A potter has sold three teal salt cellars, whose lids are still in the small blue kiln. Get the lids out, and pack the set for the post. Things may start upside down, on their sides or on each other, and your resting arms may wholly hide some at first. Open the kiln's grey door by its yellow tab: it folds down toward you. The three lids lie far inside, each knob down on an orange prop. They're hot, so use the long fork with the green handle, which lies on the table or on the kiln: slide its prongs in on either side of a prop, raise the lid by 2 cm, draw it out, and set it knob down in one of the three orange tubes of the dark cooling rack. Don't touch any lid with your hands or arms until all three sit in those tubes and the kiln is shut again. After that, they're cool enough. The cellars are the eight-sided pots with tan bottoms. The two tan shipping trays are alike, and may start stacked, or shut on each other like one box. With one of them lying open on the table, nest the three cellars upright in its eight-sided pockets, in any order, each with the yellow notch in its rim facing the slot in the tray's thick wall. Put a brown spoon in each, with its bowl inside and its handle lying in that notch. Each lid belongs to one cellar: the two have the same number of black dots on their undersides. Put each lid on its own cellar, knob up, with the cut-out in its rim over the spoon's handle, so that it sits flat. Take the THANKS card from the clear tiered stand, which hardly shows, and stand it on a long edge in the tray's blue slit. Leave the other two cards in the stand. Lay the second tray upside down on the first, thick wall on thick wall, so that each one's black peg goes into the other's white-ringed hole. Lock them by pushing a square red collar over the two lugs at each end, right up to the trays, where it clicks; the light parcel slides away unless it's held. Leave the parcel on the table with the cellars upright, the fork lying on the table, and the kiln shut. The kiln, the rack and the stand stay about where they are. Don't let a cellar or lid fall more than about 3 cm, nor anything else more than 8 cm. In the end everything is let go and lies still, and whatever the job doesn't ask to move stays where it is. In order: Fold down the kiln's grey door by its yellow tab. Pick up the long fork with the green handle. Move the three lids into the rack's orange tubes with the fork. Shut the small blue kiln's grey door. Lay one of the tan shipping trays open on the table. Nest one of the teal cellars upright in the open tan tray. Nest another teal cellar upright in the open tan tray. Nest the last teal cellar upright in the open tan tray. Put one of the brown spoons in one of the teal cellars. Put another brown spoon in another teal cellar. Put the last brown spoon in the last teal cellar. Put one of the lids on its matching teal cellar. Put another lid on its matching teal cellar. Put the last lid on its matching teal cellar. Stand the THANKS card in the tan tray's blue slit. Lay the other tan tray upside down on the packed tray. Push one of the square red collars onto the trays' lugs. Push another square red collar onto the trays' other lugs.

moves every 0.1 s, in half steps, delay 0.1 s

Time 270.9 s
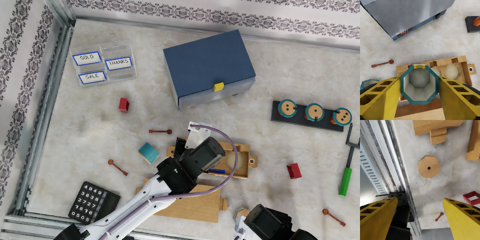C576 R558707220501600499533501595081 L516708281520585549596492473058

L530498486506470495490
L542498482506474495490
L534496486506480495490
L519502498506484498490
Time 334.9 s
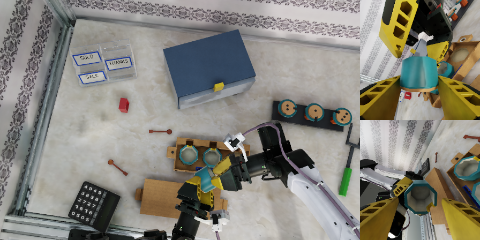C576 R521694259406527478516590540077 L516696258538509592548583472058

R489504499
R490504500503496500500
R493504501
R497504505
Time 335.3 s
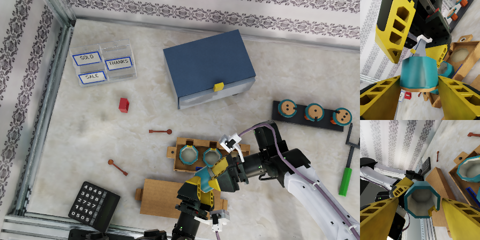C576 R520694259407527476515590541077 L516696258538509592548583472058

hold
hold
R500500503503500500460
R500500503503500500460
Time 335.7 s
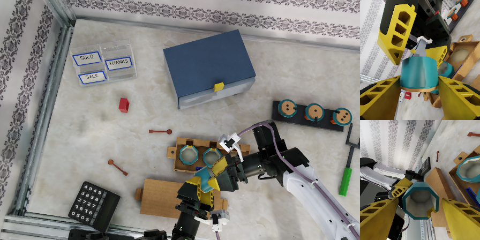C576 R520694259407527476516590541058 L516696258538509592549583472058

R498500501503500500460
R500498500501500502460
R500498500501500502460
hold
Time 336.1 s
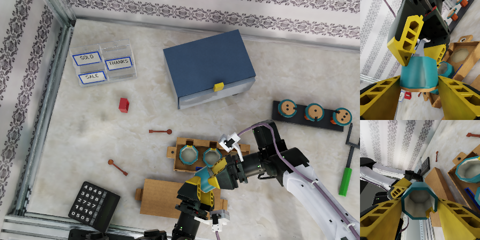C576 R520694259407527476516590541058 L516696258538509592549583472058

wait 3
L500502500498500501521
L500502500498500501521
L500502500498500501518
hold
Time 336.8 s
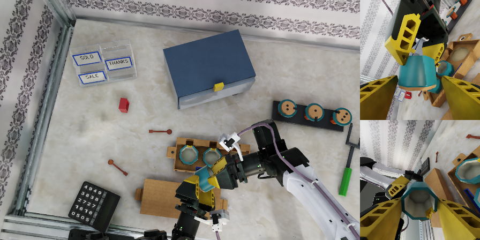C576 R519694260407527477515589543058 L516697258538510592546584472077

L503494500
R502500496 L503492500
R502500496 L503492500
R502500496 L503492500
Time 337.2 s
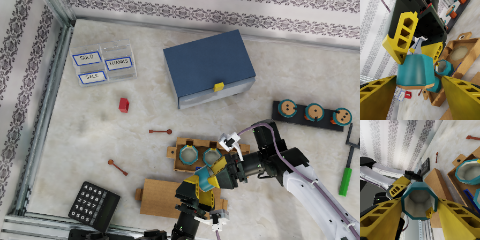C576 R519694260407527477515589543058 L516697258538510592547584471077

R502500496 L503492500
R500500497 L503492500
R514504489508488494490 L503492500
R528508480521478488490 L503492500
R533506490532472485490 L484494477500496497500
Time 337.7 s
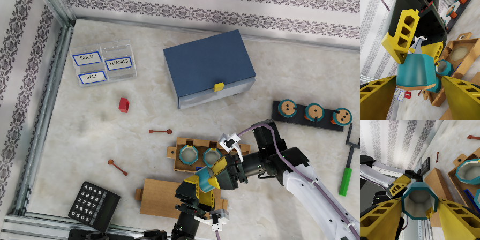C576 R520694259408528474513587547058 L516697258538510592547584471077

R535510496536470481490 L464498455500490497500
R533514500528476483490 L458502454499488498500
R535516503529474482490 L447516478494476492460
R538516506532472480490 L440530504489466486460
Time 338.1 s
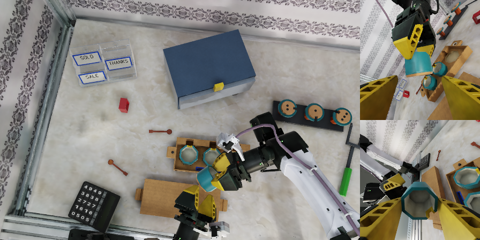C576 R522693259413538468510576564058 L515695250539510591552580469058

R539514510539468479490 L441532522485460481468
R541512511541468478490 L447524529485458474488
R545514508538468477490 L449514535485456468494
R545518508537468476490 L443514540486452470500
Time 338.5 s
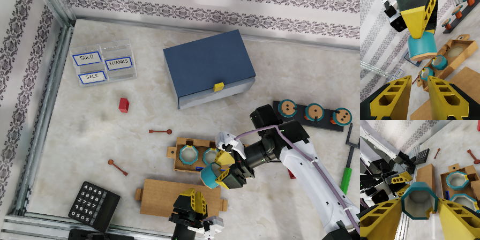C576 R525693262421551466503559581058 L510699252527516595567568470026

R545518508537466476490 L441514542485452471500
R543518506537466476490 L444514539486452473500
R545518508537466476490 L446522538486454476500
R545518508536466474490 L445528536485456481500
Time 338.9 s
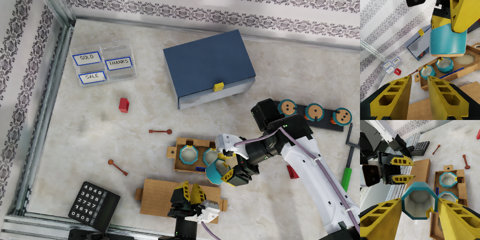C576 R528694264430563468493539592058 L506698258510523597586548480026

R544522511537466473490 L446530535484458482500
R545528515536464471490 L452530533482458481500
R548532516536464469490 L456530532481460479500
R546532517536464469490 L458532531479460481500
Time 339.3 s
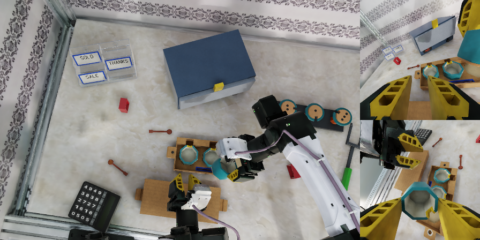C576 R533696267440575472481520596058 L503700263496532595596529495026

R545536515536464469490 L458530531478462482500
R541534516539462469490 L460530529479462483500
R539532520542462469490 L460532529479462483500
R540530522544462468490 L460534527478462485500
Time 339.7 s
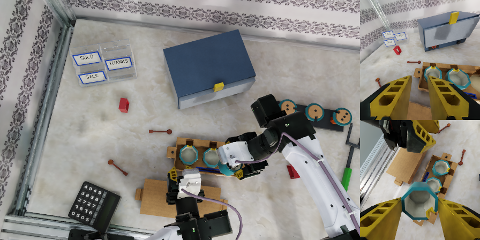C576 R537700270453586477467507594058 L499702268485543589599511511026

R542526521545464470490 L460534527475464484500
R543518522548464470490 L460532527475464484500
R542508521547464473490 L461532525475464484500
R540504522547464473490 L463532524475464484500
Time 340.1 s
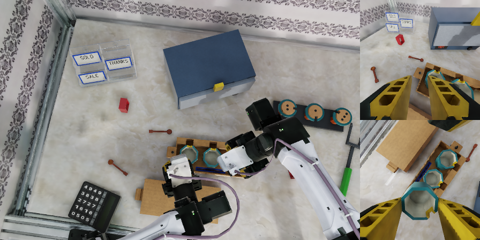C576 R541706271466593486452496587058 L496704274478556580595495530026

R535516518536470474490 L462534523475466484500
R531532514524478476490 L461534521472466484500
R526540513509488480490 L461534521472466484500
R523542510499494483490 L465532520471466482500
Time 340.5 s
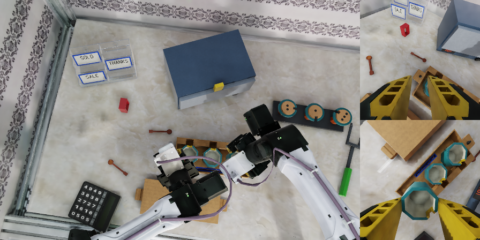C576 R543710272474596493441490580058 L492706279475568569586483548026

R519530511499498486490 L466534519471466482500
R519528508497498487490 L466536519469466481500
R519516508500498487490 L465538517469466481500
R519512508501500489490 L467538516468466479500
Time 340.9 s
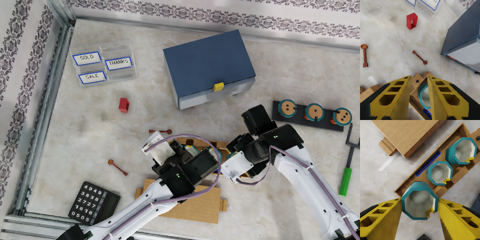C576 R543713272475596491440492580058 L489708284477579557572474565026

R519512508501500489490 L468536515468468479500
R519512508501500489490 L470536514468468479500
R516510508501500489490 L470536514467468478500
R512506506501500492490 L472538512466468476500
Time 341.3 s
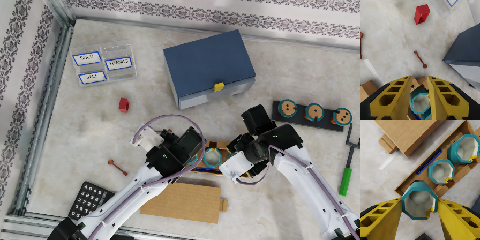C576 R545714272478597491439494579058 L486709289482587545554470579026

R507500505 L472538512466468476500
R502496503 L473538511466468476500
R500496503 L475538510465468474500
L475538510463468473500
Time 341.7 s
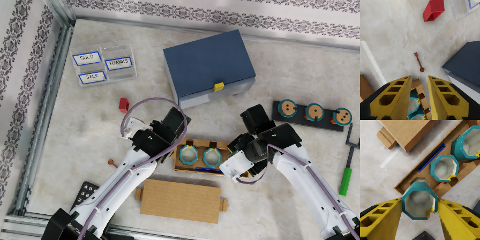C576 R546714273481598492439494579058 L483711295491594533533471590026

L475538510463468473500
L476536509465468472500
R499500496 L478542505465472479500
R500500497 L482546499468478485500
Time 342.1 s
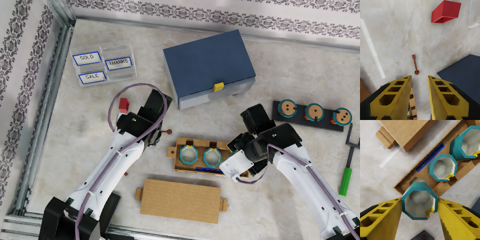C576 R546714273481598492439494579058 L479712300503597523512476596026

R500500497 L483548495469484489500
R502500496 L486544488472490494500
R499500496 L488540484477494500500
R499500496 L489540483480498503500
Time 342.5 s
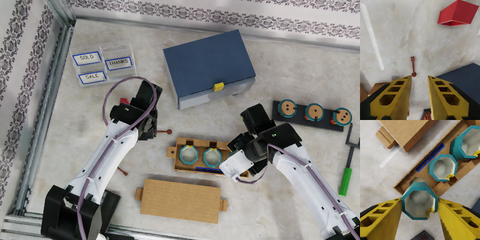C576 R546714273481598492439494579058 L478716302507598517504482598026

R499500496 L488542482479498506500
L486546483479500509500
L483546485479500509500
L485540484481500508500
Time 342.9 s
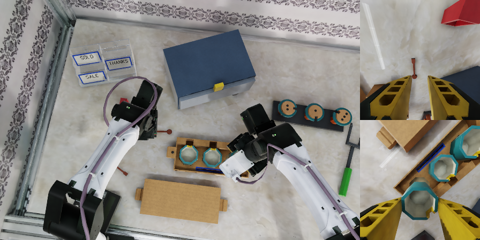C576 R546714273481598492439495579058 L478718302506599515504485599026

L485534484483500508500
L484528482485500507500
L485526484485500507500
L485528484485500507500
L485528484485500507500
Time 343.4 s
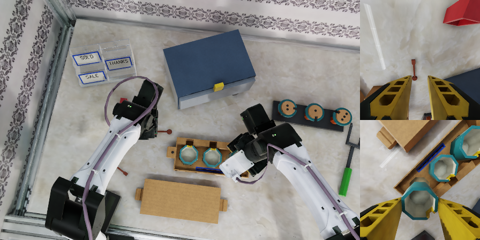C576 R546714273481598492439495579058 L478720302506599513504486599026

L486524483487500506500
L489514486490500503500
L495504491494500502500
L498502494
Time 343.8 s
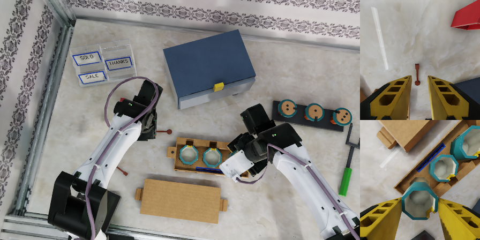C576 R546714273481598492439495579058 L476722300503600508503492600026

hold
hold
hold
hold
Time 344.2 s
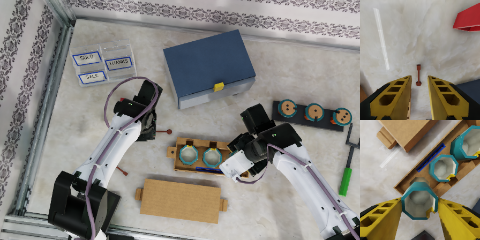C576 R546714273481598492439495579058 L476723300503600507503493600026

R496506498497500500490
R493514498494498499490
R490522497494496499490
R489528499493496498490
R487528500493496498490
R487526503493496498490
R488522504
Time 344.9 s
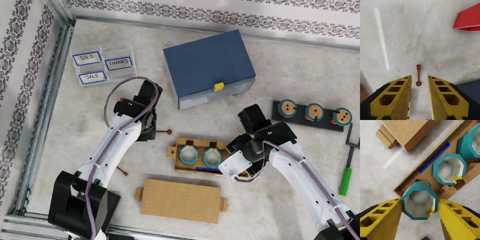C576 R545719272483598487439500579058 L476723300503600507503493600026

R488516507497498500490
R489512509
R489514509497498500490
R489518509
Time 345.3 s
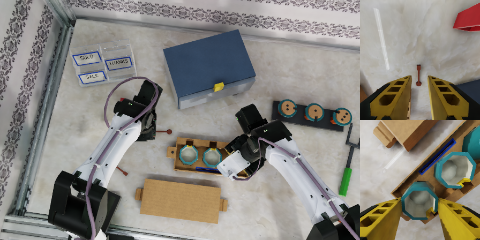C576 R545721272483597484439502579058 L476723300503600507503493600026

R489524509497498500490
R489524509
R489524509
R489524509
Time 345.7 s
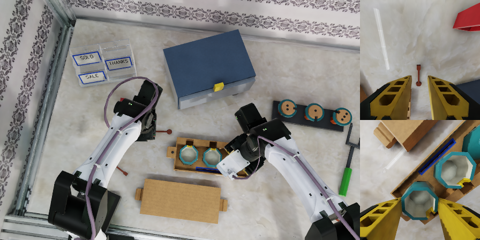C576 R545721272484597483439503579058 L476723300503600507503493600026

R489524509
R489524509
R489524509
R489524509
R491524507
